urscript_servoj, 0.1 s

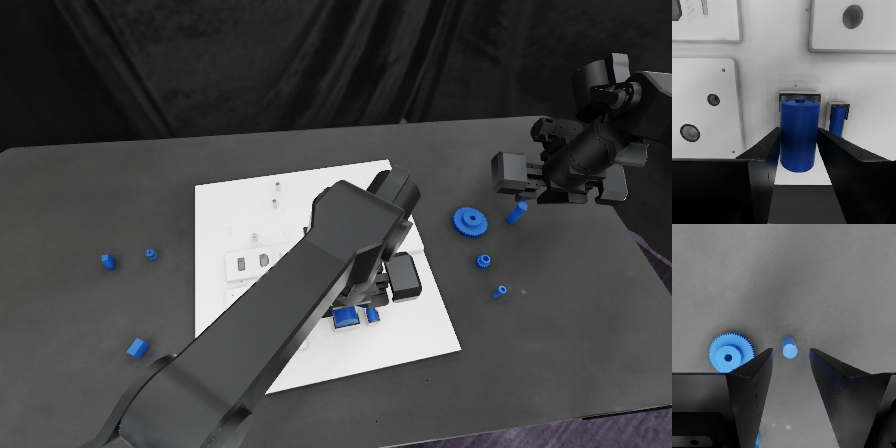R joints -16 124 107 -60 0 0, 453 -383 74, 20 -6 -98, -28 -96 0, 33. L joints -41 127 105 -66 -3 -43, 334 -35 47, 7 0 -100, 3 -100 0, 30. Camera 171 22 537, 51 -12 -85, -18 -98 4
servoj([-0.2830, 2.1725, 1.8717, -1.0547, -0.0033, 0.0018]) # right
rq_move(156) # right
servoj([-0.7212, 2.2085, 1.8384, -1.1495, -0.0466, -0.7548]) # left
rq_move(167) # left

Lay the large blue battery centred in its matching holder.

rq_move(154) # right
servoj([-0.7209, 2.2100, 1.8267, -1.1357, -0.0409, -0.7523]) # left
rq_move(186) # left
